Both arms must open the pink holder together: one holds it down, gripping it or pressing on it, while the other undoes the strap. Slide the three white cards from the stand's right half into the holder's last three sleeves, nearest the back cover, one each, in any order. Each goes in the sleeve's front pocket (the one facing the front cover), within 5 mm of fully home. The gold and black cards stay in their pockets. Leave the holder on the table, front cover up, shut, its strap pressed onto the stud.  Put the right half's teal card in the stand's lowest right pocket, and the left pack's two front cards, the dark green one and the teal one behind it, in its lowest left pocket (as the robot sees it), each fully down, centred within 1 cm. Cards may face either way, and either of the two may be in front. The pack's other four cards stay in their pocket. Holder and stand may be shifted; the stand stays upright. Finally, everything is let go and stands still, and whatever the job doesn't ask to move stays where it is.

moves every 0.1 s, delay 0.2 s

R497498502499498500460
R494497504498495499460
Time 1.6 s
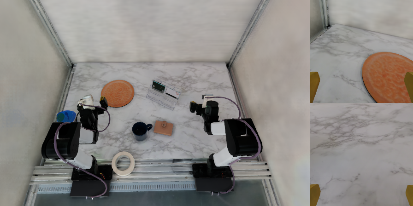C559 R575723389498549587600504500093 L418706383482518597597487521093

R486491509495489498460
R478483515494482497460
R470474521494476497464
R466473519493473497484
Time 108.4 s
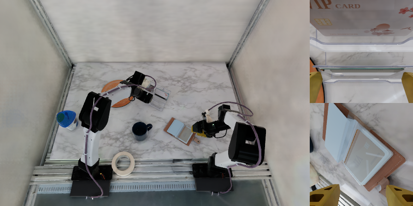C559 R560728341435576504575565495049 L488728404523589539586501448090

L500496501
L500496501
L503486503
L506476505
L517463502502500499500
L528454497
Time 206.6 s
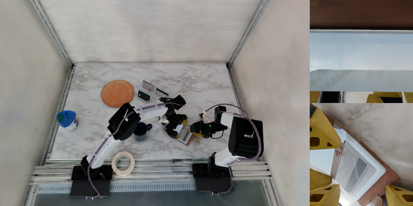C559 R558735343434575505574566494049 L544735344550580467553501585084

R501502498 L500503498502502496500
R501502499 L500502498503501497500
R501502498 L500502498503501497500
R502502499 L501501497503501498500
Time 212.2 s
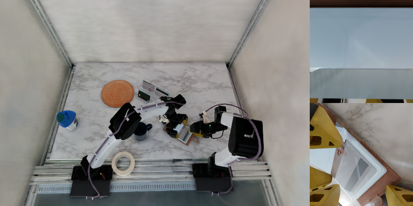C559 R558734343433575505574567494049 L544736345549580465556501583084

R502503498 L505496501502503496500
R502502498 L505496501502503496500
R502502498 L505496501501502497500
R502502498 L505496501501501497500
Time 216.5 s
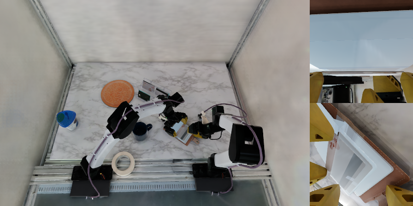C559 R556734341440580506579560490049 L543733347552578465564491576084

R497494512499520494500 L501507497489493503500
R497496511499518495500 L500508498491493503500
R495495511500514496500 L500505498493493503500
R496494510501512498500 L500503499495494503500
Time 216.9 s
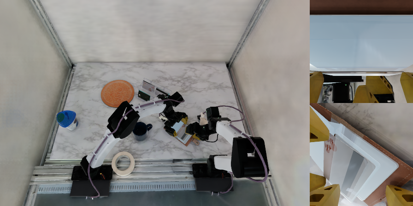C559 R554734341451586512583551476049 L543734347553575462563495577084

R497493509502509500500 L500502500497496502500
R497491507502507502500 L501502500498497501500
R496490506502505503500
R496490505502504503500
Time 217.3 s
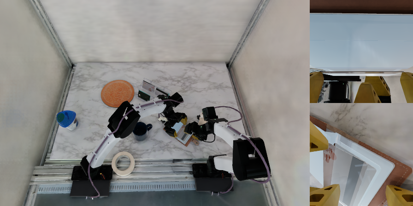C559 R554735342456589515583546470049 L543734346553575461560500580084

R495490504502503504500
R495491504502502503500
R496493503501501503500
R497496502
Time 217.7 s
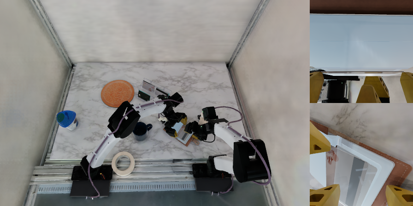C559 R554734343456588517582547468049 L543734346554575461558501581084

R497497501
R497496502
R497497502
R497497502
R497497502
R498497502
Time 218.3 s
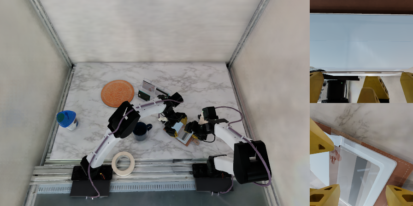C559 R554734343456588517582548467049 L543734346554575461559500581084

R499497502
R499498502
R500498502
R501499502
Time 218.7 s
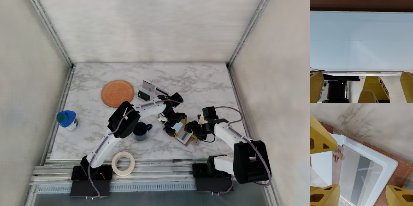C559 R553733343454587517581549468049 L543734346554575461559500581084

R504500503 L497501498
R504501503502500497500 L495502497499500503500
R504501503501500497500 L495502497499500503500
R504502502501500497500 L495502497499500503500
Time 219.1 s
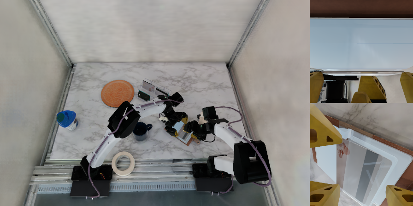C559 R552733343452586517580551468049 L544734347555574462559497581084

R504502501501500497500 L496501497
R504502501 L497501498
R504502500 L497501498
R502501500 L497501498
L497501498
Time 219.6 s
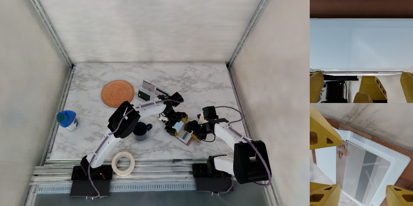C559 R553733343453587517580550468049 L544734347555574462559497581084

L497501498
L498500498
hold
hold
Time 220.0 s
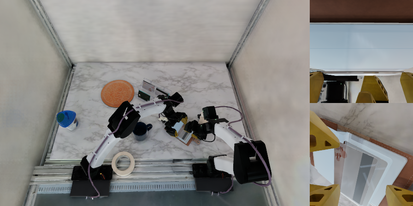C559 R553733343454587518581549468049 L544734347554575462559498581084

hold
hold
R501501502500501500500
R502502505500502500500
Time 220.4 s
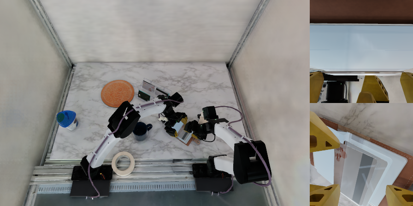C559 R553733343455587518581549468049 L544735347554575462559499581084

R502502506500503500500
R502503507500503500500
R501502507500503500500
R500502507500503500500
R498501508501503500500
R496500508501503500500
R494500508501503501500
R492500507501503501500
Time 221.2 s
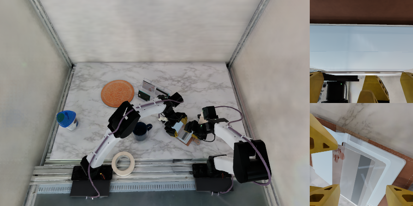C559 R554733343455588517581548468049 L544735346554575462559499581084

R492500508501504501500
R491500508500504501500
R491500508501503501500
R490499508501503502500
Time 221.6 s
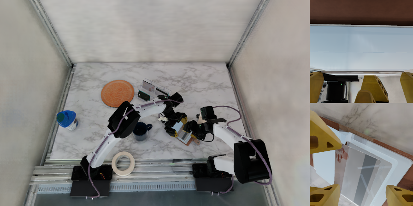C559 R552734343456588517582547467049 L543735346554575462559499581084

R491499509501503503500
R492498509502503504500
R492498509502502504500
R492497509502502504500
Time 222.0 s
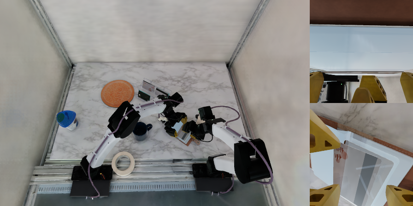C559 R551734343458589517582545466049 L543735347554575462559499581084

R492497509502501504500
R492497509502501504500
R493497509503501504500
R493496508503500503500
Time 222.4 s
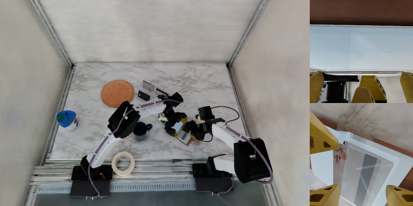C559 R551735343458589517582545465049 L543735347554575462559499581084

R494495508503500503500
R494496507504499503500
R494496507504499503500
R495496507504499503500
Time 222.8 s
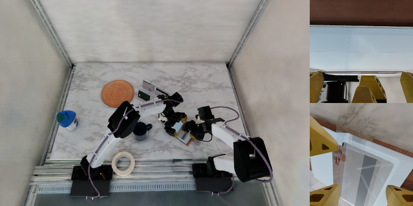C559 R551735344458589517581545463049 L543735347554575462559499581084

R495496506503498503500
R497497504502499502500
R498497503
R498497502 L502500499
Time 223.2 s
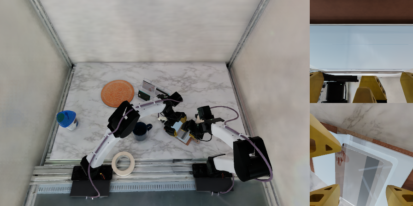C559 R550734345457588518580547464049 L543735347554575462558500581084

R498497502 L502500499
R500495501502498503500 L502499499
R501494500503497506500 L502499500
R502493499504496508500
R502493498505495508500 L502499499
R501495497506494508500 L502500498
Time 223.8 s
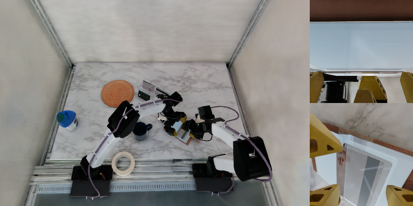C559 R550733345453586519579551465049 L543734348554575462558499582084

R501497497506494508500 L502500497
R500497498506494509500 L502500497
R500498499507495509500 L502500497
R499499500506495508500 L502500497
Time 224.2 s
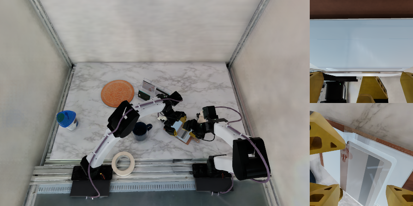C559 R550732345446582519575557468049 L543734348554575463558499582084

R498500500506495506500 L501500497
R498500500505496504500 L501500497
R498500500504497503500 L502500497
R498500500504497503500 L502500496
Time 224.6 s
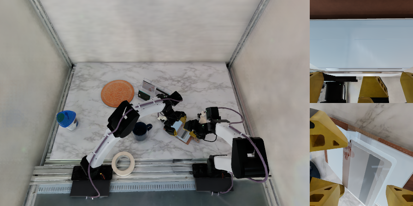C559 R551732345441578520572563471049 L542734348554576463558499582084

R498500500503497503500 L502500496
R499500499503498502500 L502499496
R499500499 L502500496
L502499496
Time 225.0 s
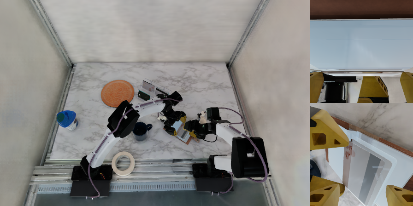C559 R550732346439576521571565473049 L542734348554576463557499582084

L502499496
L502499496
L502500496
L502500497499501499514
L501499498499501499508
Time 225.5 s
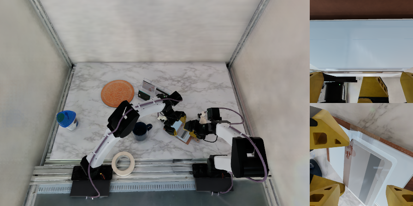C559 R550732346438576521571565473049 L542734348554576463557499582084

L501499498499501499505
R501503497 L501500499
R501503497 L500500499
R502503497
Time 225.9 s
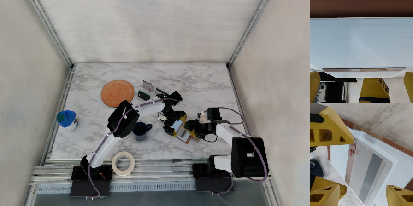C559 R550731346437575522570567476049 L542734349554576463557499582092

R502502497 L497500501
R502502497 L495500502
R502502497 L493500503
R502503497 L491499505
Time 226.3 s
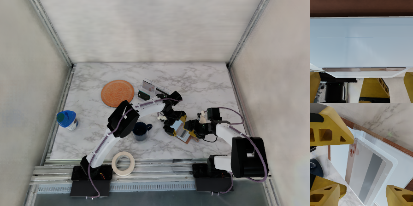C559 R550731346437574523570567476049 L542734349554576463558498582092

R502503496497501499500 L491499504
R502504496497501498500 L491499502498499499500
R502504495497500498500 L491499502
R502504495497501499500 L491499502
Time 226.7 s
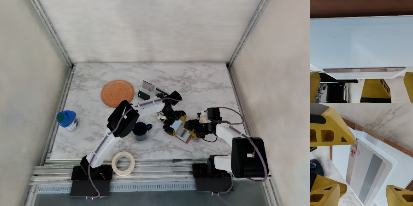C559 R550731347437574523570567477049 L542734349553576463559497581092

R502504495497501499500 L493498502
R502504495497501499500 L493498502
R502504495497501499500 L493498502497499500500
R502504495497501499500 L493498502497499500500
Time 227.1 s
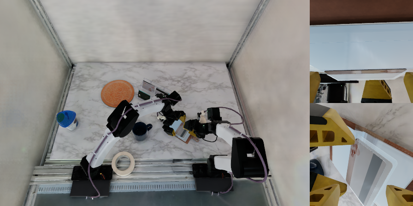C559 R550731347437574523570567477049 L541735349554576464559497581092

R502504495497501499500 L494498502
R502504495497500499500 L495498501
R502503496497500499500 L496497499
R501503496497500499500 L500496498
R501503497 L501496497
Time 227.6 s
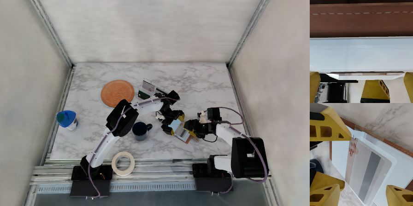C559 R550731347437574523570567477049 L539735350554576463558499582092

R501502498 L502495497
R501502499 L502495497
R501502499 L502496498
L502496499
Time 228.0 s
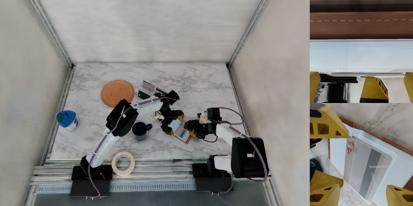C559 R550731346437574522570567476049 L539735350554576463558500582092

L502496499
L502496500
L502496500
L502496501
L502497501
L502497501
L502497501
L502497501
L501497501
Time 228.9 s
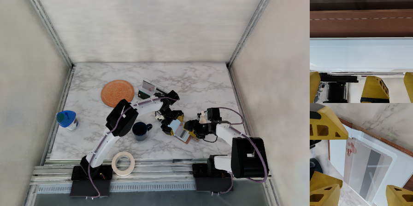C559 R550731346437574522571567476049 L539735350554575462558500582092

L501498502
L501498502
L502499501
L502499501
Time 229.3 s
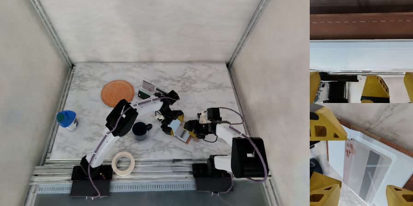C559 R550732346437574522571567477049 L539735350554575462558500582092

L501499503501499500500
L499500506501497500500
L499500507502496500500
L498501508502495501500
L498504507502496501500
L498508506501496502500
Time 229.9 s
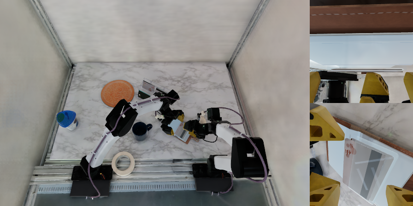C559 R550732346437574522571567477049 L539733350554575462557500582092

L497511506501497502500
L497511505501497502500
L497511505501497502500
L497511505501497502500
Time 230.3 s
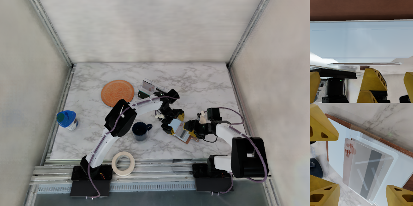C559 R550732346437574522571567477049 L539732350555575463557499582092

L498510506502497502500
L498508506502498501500
L499506506
L500504505
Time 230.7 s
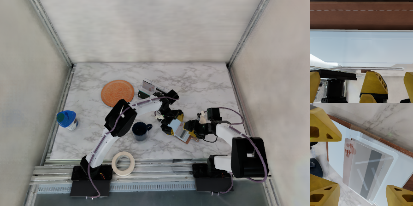C559 R550732346437574522571567477049 L538733350554575463555501583092

L500503502
L500503500
L500502499
L500502499
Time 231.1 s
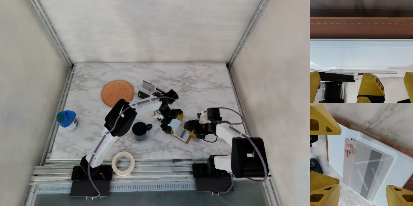C559 R550732346437574522571567477049 L538734351555576465554499584092

L500502499
L500502499
hold
L500501499
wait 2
R502500501499498497500 L500501499500500500464
R503499502498496496500 L501501499500500500464
R505499503498493494500 L501501499500500500481
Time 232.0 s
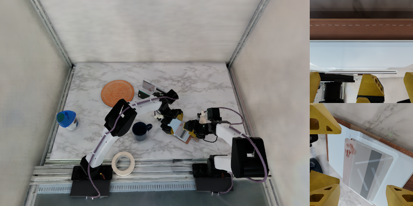C559 R550732346437575522571567476049 L538734351555576465554499584074

R506498504499492493500
R505498505501491494500
R505498506502490496500
R503498506502490498500
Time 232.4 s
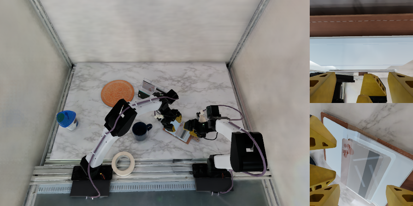C559 R551732346439578515575562478049 L538734351555576465554499584056

R503498507503491499500
R503499507504494499500
R503500508504496499500
R502501509505498499500 L501501499
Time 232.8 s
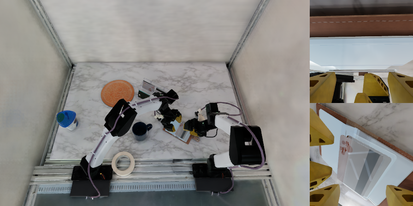C559 R551733345439579507578561484049 L538734351555576465554499584056

R502502510505499499500 L502501498
R502502510505499499500 L504501497
R502502510505499499500 L505501497
R502502510505499499500 L508501495
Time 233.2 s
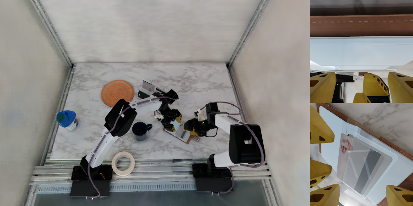C559 R551733345439579506578561485049 L538734351555576465554500584056

R502502510505499499500 L510501493
R502502510505499499500 L510500493
R502502510505500499500 L510500494
R502502510505499499500 L508500497
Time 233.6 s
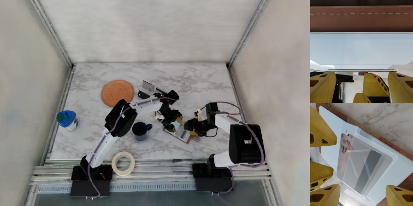C559 R551733345439579505578561485049 L540734350555576465553500585056

R502502510505499499500 L507500499
R502502510505500499500 L506500500
R502502510505500499500 L506500501
R502502510505500499500 L506500500
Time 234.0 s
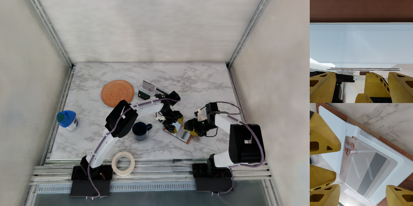C559 R551733345439579505578561485049 L540734349554576465553501585056

R502502510505499499500 L506500500
R502502510505499499500 L505500501
R502502510505500499500 L503501501
R502502510505500499500 L501503502
R502501510505500499500 L499504501
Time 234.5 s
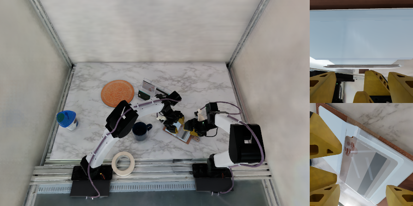C559 R551733345439579505578561485049 L542733349555576466554499584056

R502502510505500499500 L499503501
R502502510505500499500
R502502510505500499500
R502501510505499499500
